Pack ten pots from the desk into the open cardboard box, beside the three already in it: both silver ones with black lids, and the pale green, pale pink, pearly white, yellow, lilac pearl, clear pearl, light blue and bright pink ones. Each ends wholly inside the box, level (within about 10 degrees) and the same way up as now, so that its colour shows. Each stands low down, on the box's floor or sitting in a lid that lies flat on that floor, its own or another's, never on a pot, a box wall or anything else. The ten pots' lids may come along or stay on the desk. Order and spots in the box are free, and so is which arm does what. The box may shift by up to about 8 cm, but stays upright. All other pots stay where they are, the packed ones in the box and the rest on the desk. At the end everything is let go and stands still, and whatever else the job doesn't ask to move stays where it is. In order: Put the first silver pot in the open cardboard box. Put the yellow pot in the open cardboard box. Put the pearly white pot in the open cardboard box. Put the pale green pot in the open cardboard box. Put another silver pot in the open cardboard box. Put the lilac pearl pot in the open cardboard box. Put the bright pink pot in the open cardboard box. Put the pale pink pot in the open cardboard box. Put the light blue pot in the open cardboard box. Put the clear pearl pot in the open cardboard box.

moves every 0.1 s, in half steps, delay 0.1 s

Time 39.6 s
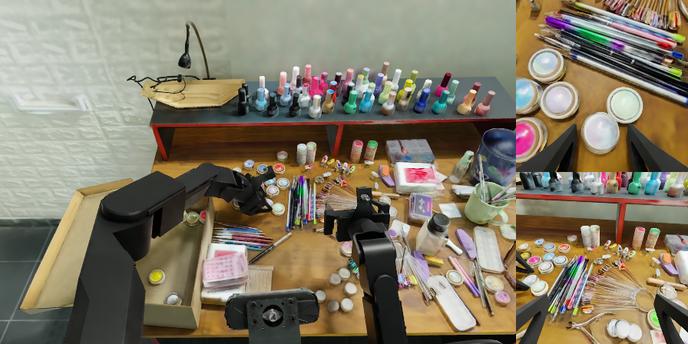C549 R549676379491532594600499510099e571705272 L502711405562576519530500404047e436633345

L498500504500498500478
L498500502500498500478
L498500502500498500488
L498498500500500500493
L500498500500500500493
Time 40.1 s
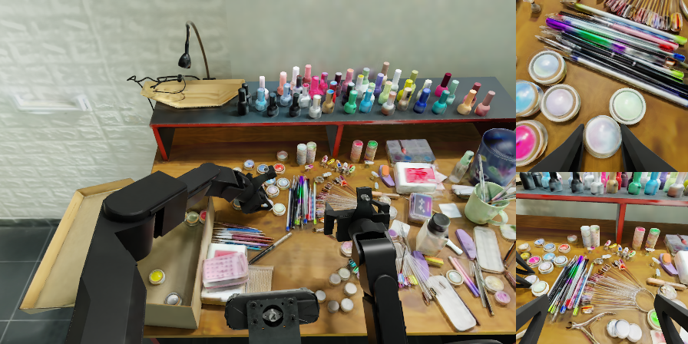C549 R549676379491532594600499510099e571705272 L503711406562576519530500405033e437633345

L500498500500500500493
L500482500500500500468
L500466500
L495440494
L483418491
L461402487502490496490
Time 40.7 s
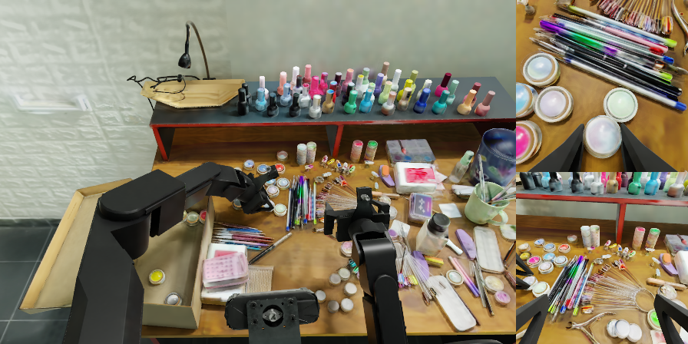C549 R549676379491532594600499510099e571705272 L503708403560578518530499405033e433630344

L454398478502482496490
L453408456502480494490
L460412451502478494490
L468424447500484494490
L474432456502486494490
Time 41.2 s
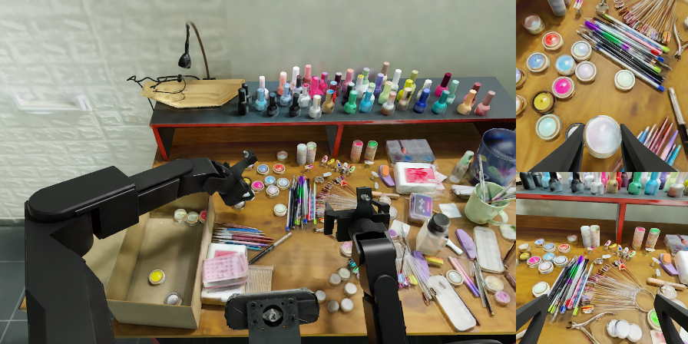C549 R549676379491532594600499510099e571705272 L488690399554578532550500414033e411621338

L488454473502492496490
L501470484
L506480497
L506480500
L506480500
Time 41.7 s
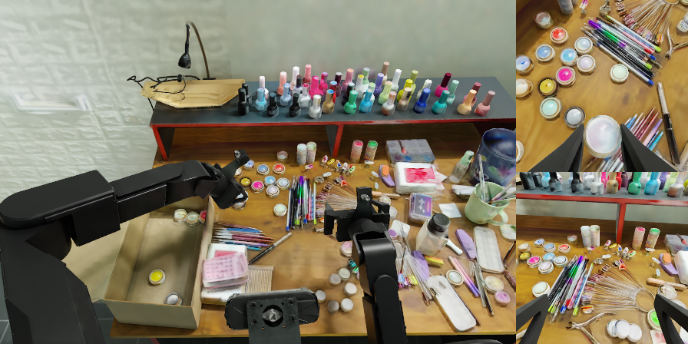C549 R549676379491532594600499510099e571705272 L485686395553577535555500416033e404618333

L506480500
L504482502
L502490502
hold
hold
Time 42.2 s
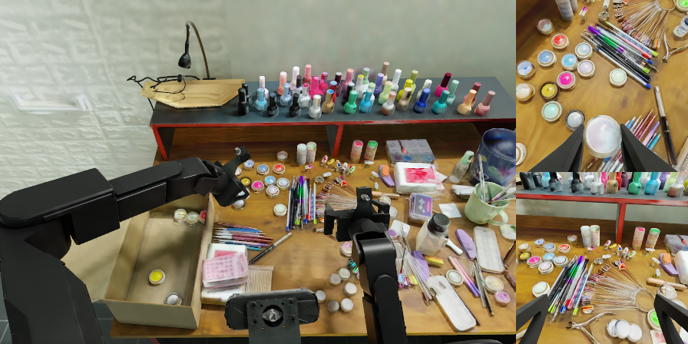C549 R549676379491532594600499510099e571705272 L486683395554577535555500416033e403617333

hold
L483488491500492500490
L467478481500482500490
L450470468500476498490
L445470461500474498490
L448476454500474500490
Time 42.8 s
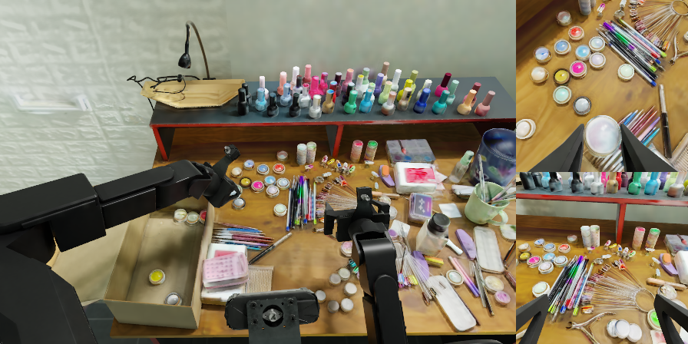C549 R549676379491532594600499510099e571705272 L479679392548577543567500426033e397616329

L450478452500474500490
L450486450500474498490
L446492451500472498490
L444504451498472498490
L446512451498472500490
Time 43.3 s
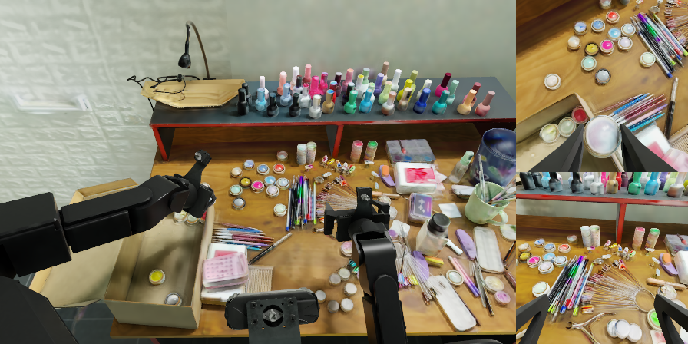C549 R549676379491532594600499510099e571705272 L464674384534576555585501447033e386614319

L448528450496472500490
L450536450496474498490
L450542452496474498490
L447542456498474500490
L451546458498476500490
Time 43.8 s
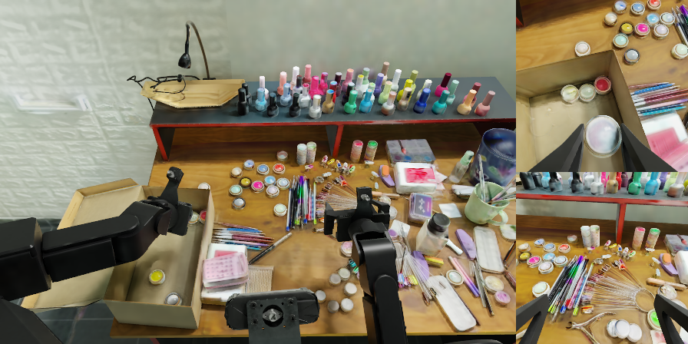C549 R549676379491532594600499510099e571705272 L450679375518576562596500471033e380618311

L453550458496478500490
L453558460496478500490
L455558464498480500490
L459564465496484498490
L459566467496484500490
